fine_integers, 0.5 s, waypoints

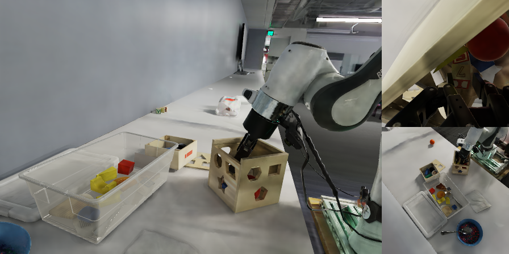R 386 -4 79, 35 -9 -93, 11 99 -5, 35. Camera 365 607 357, 23 -93 -29, -96 -26 8
38630,-403,7890,1366,27737,-1031,3450

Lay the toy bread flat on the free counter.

35540,287,16237,1377,27729,-1050,4173
